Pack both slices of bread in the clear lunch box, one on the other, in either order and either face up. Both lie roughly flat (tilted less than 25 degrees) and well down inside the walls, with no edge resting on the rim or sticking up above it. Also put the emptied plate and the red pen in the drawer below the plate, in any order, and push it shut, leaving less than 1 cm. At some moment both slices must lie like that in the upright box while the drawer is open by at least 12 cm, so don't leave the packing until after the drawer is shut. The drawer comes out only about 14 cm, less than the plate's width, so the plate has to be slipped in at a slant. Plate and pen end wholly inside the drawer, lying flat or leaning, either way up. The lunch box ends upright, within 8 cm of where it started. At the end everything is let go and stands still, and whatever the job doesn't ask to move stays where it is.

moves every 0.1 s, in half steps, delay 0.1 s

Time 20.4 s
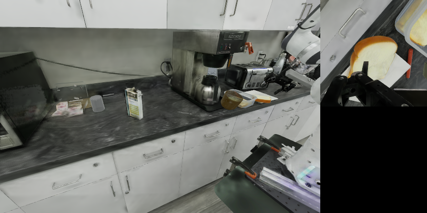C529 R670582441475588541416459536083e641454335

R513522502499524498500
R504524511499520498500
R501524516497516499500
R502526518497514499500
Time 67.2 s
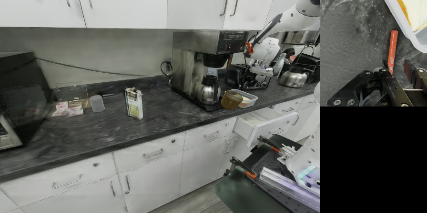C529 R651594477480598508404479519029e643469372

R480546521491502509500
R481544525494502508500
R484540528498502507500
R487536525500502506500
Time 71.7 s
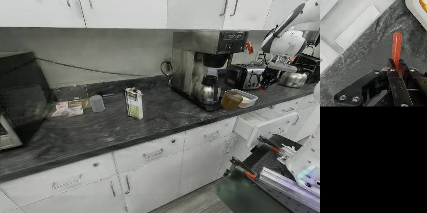C529 R674586458486599503409486539011e645462360

R539488407496520489490
R547490400496522487490
R537490414496518489490
R535496415496520489490
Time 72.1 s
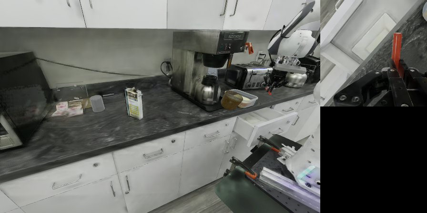C529 R681586448491600502412491547011e645459354

R537504414496520489490
R536510417496520489490
R532532424497518491490
R525544437499516490490
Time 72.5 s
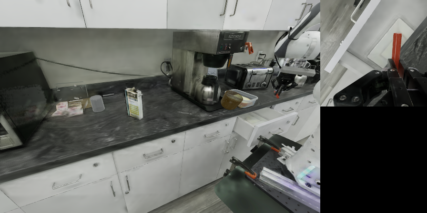C529 R686588439495600501416495553011e646458349

R517546450497514492490
R511548465497512492490
R508546479498508494490
R508544485498508494490
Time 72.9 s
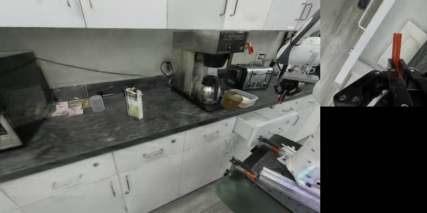C529 R689595432497600501419497559011e647458349

R506538487496506495490
R503532491497506497490
R502526493499506498490
R501522496499506498490
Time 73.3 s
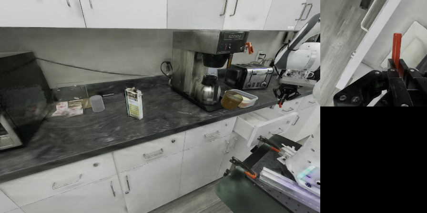C529 R690601431499600500420499560011e647459353

R499520496499506498490
R498520494499506498490
R497518497499506498490
R494512496
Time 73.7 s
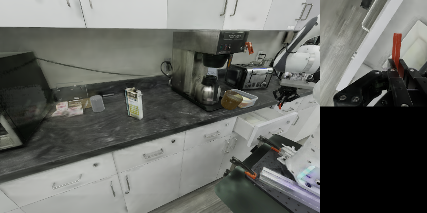C529 R691604431500600500420500560011e648460356

R494508496
R493502498
R493500498
R493500498
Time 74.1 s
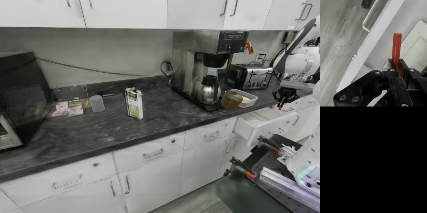C529 R691605431500600499420501560011e648461357

R493500498
R493500498
R493500498
R495500497
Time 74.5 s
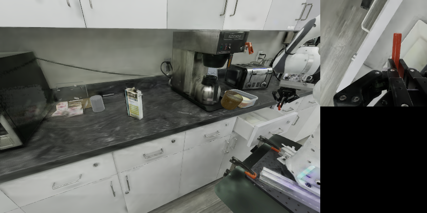C529 R691605431500600499421501562011e648461357

R499498496
R501498496
R503496497
R503496497
R501496497
R499496498
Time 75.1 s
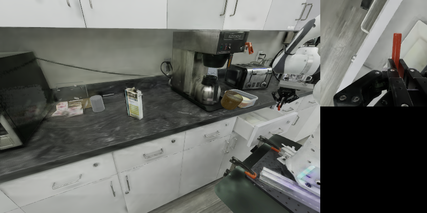C529 R691606431501600499422501562011e648461357

hold
hold
hold
hold
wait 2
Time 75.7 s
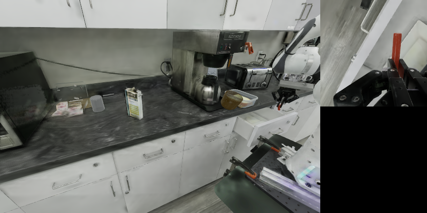C529 R690605431501600500422501562011e648461356

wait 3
R501530502500496500490
R501560502500492500490
R501590504500488500490
R500588506498490501490
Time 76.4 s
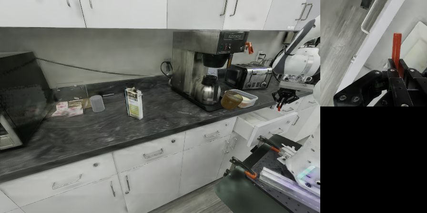C529 R690606430501600500421500561011e648461357

R504596513498482501490
R511600520498474501490
R520582529501462502490
R526564534501454502490
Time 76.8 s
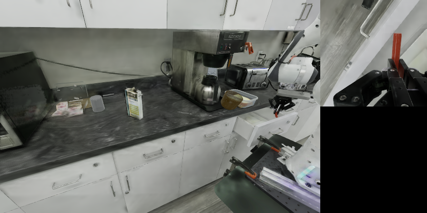C529 R689617429501600499416501554011e649465365

R532550532499448503490
R532540534499446503490
R532536534499444503490
R532536532499444503490
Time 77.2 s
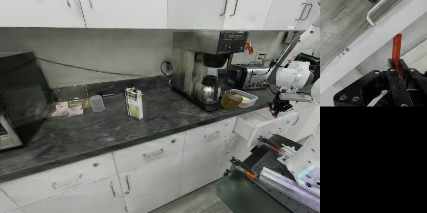C529 R692623433501600500405501532011e652470371

R529538530499444503490
R527542531499444503490
R524556528499444503490
R521570527499446503490
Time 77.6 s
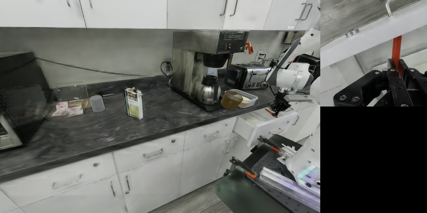C529 R696626436501600500400501501011e656473374

R520586523498448501490
R520596521498450501490
R515588518499464503490e556566542
R511578515499480503490e551560534
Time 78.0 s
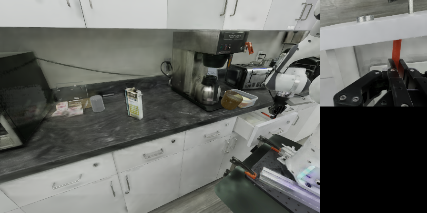C529 R697633438501600500402501478011e660477378

R511556513501490502514
R510538511501496502514
R508526510501498502513
R504518513
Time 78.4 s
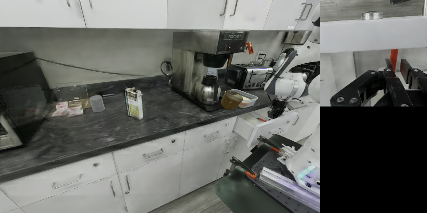C529 R698640438501600499405501470020e664483381

R503516516
R501516516
R502516512
R503514508
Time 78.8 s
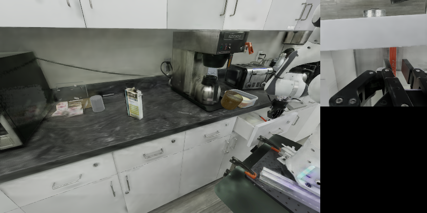C529 R698641439501600499405500469024e665483381

R502510506
R501504502
hold
R498448501
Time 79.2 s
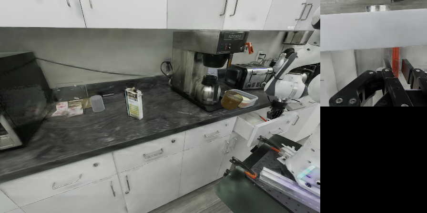C529 R699643440500600499405500470024e667485382

R497400499
R498356488503502501500
R494326470501504504500
R489360460
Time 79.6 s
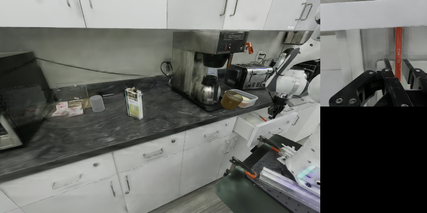C529 R700633443501600502405502470024e665480378

R482372434502504506500
R477384417505506509500
R472412396508506510500
R469434382508506510500
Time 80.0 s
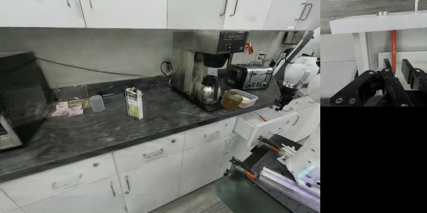C529 R702616439500600505404502472024e661469366

R468454378507504508500
R466476379507504508500
R467488382508504506500
R470496384510506505500
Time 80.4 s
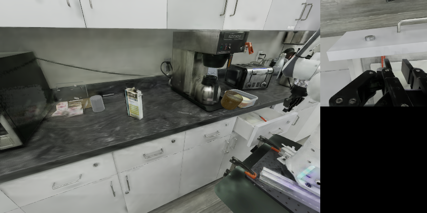C529 R700611424496600508403499475024e658462355

R475496411508504504500
R475512420507504502500
R475528426507504502500
R475536432507504502500
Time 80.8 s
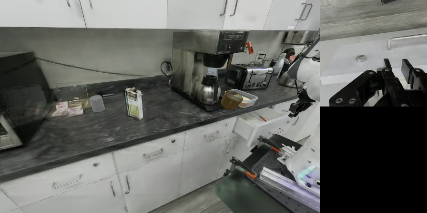C529 R699613412495599512403497477024e656460350

R479556442505502503500
R482574453
R483592461503502501500
R486576471
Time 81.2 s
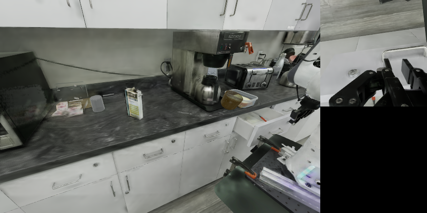C529 R696620405494599515402498478024e660462352

R488582477
R492584484503502501500
R493594485
R493582485e623580508
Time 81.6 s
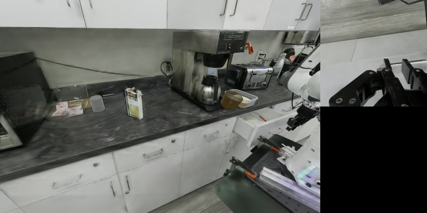C529 R694631403495599516402498478024e671468357

R491576492501504504500
R488568502
R485550513
R482534521
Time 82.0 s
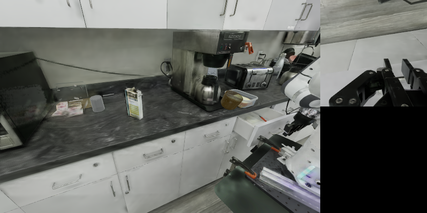C529 R693640402494598518402497479024e686478357

R474520542503500501500
R468510561505500503500
R463506573508500504500
R454506591513500506500
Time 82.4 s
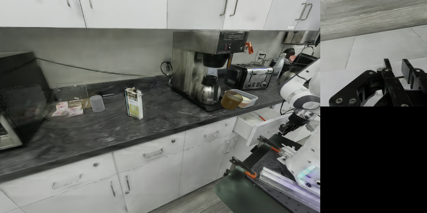C529 R691644408492598520402497479024e691484359

R451506601513500506500e523542524
R452506602513502506500
R452506602513502508500
R451506601513500508500
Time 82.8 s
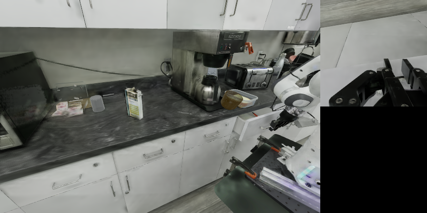C529 R686644422490596526402496479024e693489361

R454506595513500506500
R457506586509500503500
R461506578
R466506564e463506554
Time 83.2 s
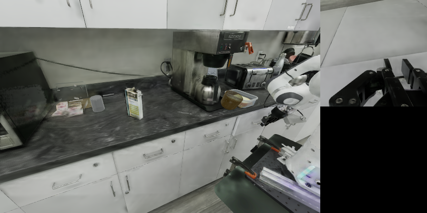C529 R680644435487594533402494479024e696494364

R471506552e455496555
R476506535
R476498535
R476492535
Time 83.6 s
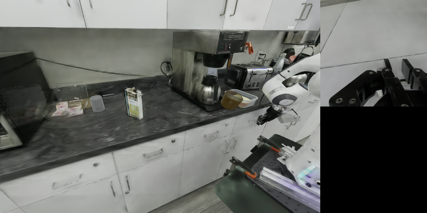C529 R679646439488594533402495479024e694496369

R476488535
R487480506
R497472480
R510466453
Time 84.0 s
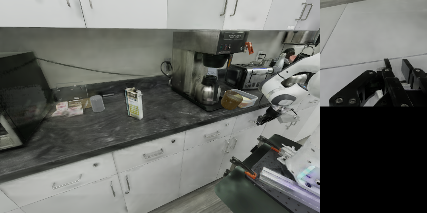C529 R679647440489594532402495479024e693496369

R509468451
R512452429499498503533
R511436414496496501533
R510418404494494500540
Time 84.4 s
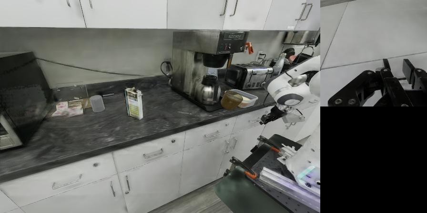C529 R682642436488593536402494481032e697493362

R510406398494492500540
R503426413493492498540
R493452429493494498533
R484476444491496499524
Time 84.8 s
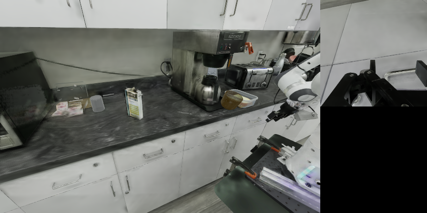C529 R687632429488592537402495480069e693483352

R477492457492496501515
R478498465492498503505
R479498469492498503500
R485496475494498502500
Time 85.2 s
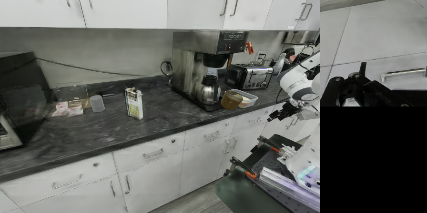C529 R685630425487593535402495479089e691479351

R492496484
R499496492
R501500497
hold
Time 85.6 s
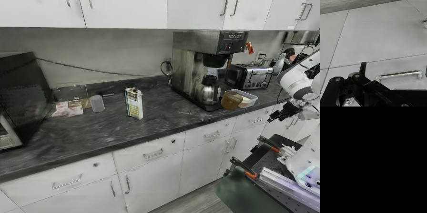C529 R684629423487593533402494479089e688477350

R503504501
R503506501
R503504501
R501504504
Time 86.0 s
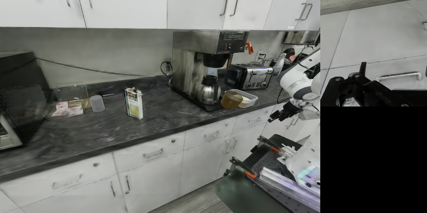C529 R684629422487594533403494478089e688476351

R499502504
R499502504
R499502504
R499502504
R499502504
R499502504
R499502504
R499502504
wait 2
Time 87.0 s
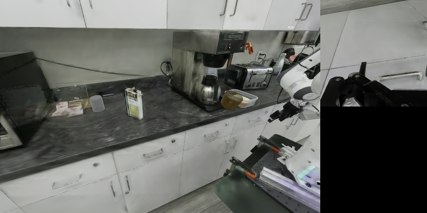C529 R684630422487594533402494479089e688477351

hold
hold
hold
hold
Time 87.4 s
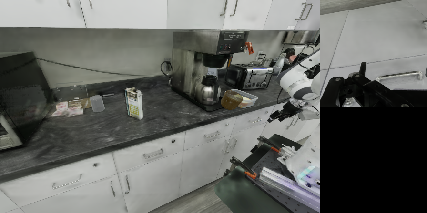C529 R684630423487593533402493479089e688477351

hold
hold
hold
hold
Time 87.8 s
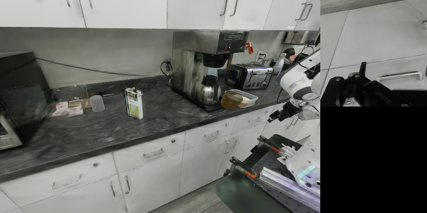C529 R684630423487593533402493479089e688477351

hold
hold
hold
hold
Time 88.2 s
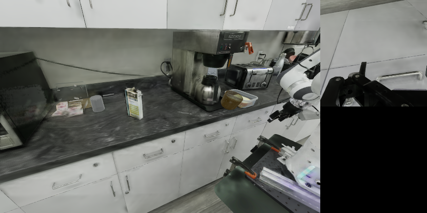C529 R684630423487593533403493479089e688477351

hold
hold
hold
hold
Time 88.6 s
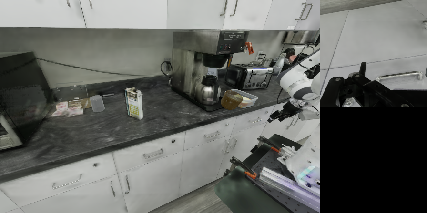C529 R684630423487593533403493479089e688477351

done
